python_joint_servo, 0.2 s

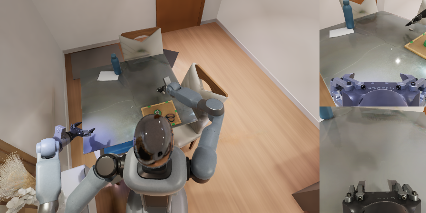R joints 24 70 -73 63 101 -28 14, 751 12 53, 59 36 -72, 52 -86 0, 49. L joints 131 -52 -111 -122 -51 36 50, 298 459 202, 75 -28 -60, -36 -93 -2, 103. Camera -192 -31 1198, 55 3 -83, 4 -100 0
right.servo_j([0.418, 1.226, -1.273, 1.095, 1.756, -0.483, 0.239])
right.gripper.move(0.049)
left.servo_j([2.280, -0.901, -1.931, -2.136, -0.887, 0.620, 0.879])
left.gripper.move(0.103)

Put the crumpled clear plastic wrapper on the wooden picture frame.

right.servo_j([0.426, 1.232, -1.254, 1.097, 1.846, -0.569, 0.341])
right.gripper.move(0.050)
